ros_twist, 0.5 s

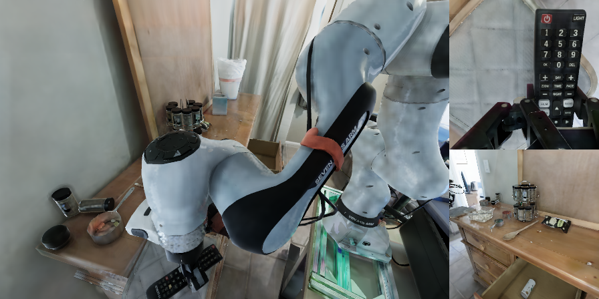R 378 457 354, 0 -1 -100, -90 43 0, 42. Camera 238 599 817, 37 -75 -55, -88 -47 6

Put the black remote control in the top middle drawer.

twist: {linear: {x: 0.031, y: -0.139, z: 0.038}, angular: {x: 0.01, y: -0.01, z: -0.39}}
gripper: {position: 0.025}
